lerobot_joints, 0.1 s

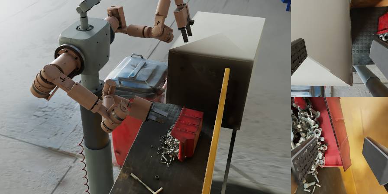R joints -38 97 -12 -103 -22 107 17, 461 -71 161, 96 10 -28, 29 -24 93, 61. L joints -10 107 51 90 79 -138 -116, 459 387 430, 31 -1 -95, 0 -100 1, 82. Camera 864 -1478 1296, -28 78 -56, 94 34 0
{"right_j1.pos": -37.7, "right_j2.pos": 97.4, "right_j3.pos": -12.0, "right_j4.pos": -103.4, "right_j5.pos": -22.0, "right_j6.pos": 107.4, "right_j7.pos": 17.2, "right_grip.pos": 74, "left_j1.pos": -9.8, "left_j2.pos": 107.5, "left_j3.pos": 50.9, "left_j4.pos": 90.1, "left_j5.pos": 78.5, "left_j6.pos": -138.4, "left_j7.pos": -116.2, "left_grip.pos": 100}

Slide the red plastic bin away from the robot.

{"right_j1.pos": -38.0, "right_j2.pos": 97.7, "right_j3.pos": -13.4, "right_j4.pos": -102.0, "right_j5.pos": -23.4, "right_j6.pos": 106.9, "right_j7.pos": 17.6, "right_grip.pos": 40, "left_j1.pos": -9.8, "left_j2.pos": 107.5, "left_j3.pos": 50.9, "left_j4.pos": 90.1, "left_j5.pos": 78.5, "left_j6.pos": -138.4, "left_j7.pos": -116.2, "left_grip.pos": 100}
